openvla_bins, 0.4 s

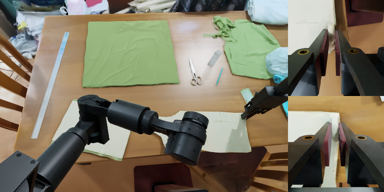R 475 93 786, -4 51 86, 100 4 3, 9. L 105 214 710, -4 44 90, -6 90 -44, 8. Camera 755, 4 -44 -90

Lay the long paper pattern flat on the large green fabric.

125 118 114 127 129 129 7 124 114 116 128 128 129 5
